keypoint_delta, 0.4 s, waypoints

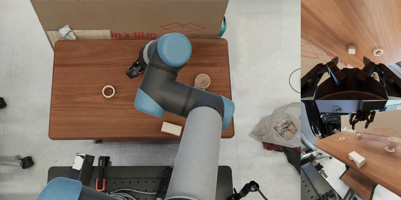R -38 896 346, -31 91 26, -65 0 -76, 85. Camera 972, -1 97 23, 100 1 0

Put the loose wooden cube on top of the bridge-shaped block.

R497542496483500478519501523
